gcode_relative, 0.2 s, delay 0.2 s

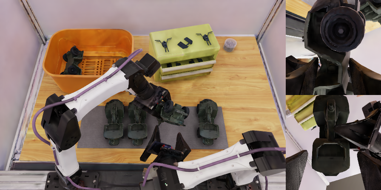R 118 -50 208, 91 11 -39, 10 87 48, 83. L 211 -46 196, -11 -46 -88, 76 -61 22, 51. Camera -183 21 969, 51 2 -86, 1 -100 -1

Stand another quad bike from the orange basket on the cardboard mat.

T1 G91 G1 X0.2 Y-0.1 Z-0.3 A0.0 B0.0 C0.0 S84.8
T2 G91 G1 X-0.6 Y-0.4 Z0.4 A0.0 B0.0 C0.0 S11.2
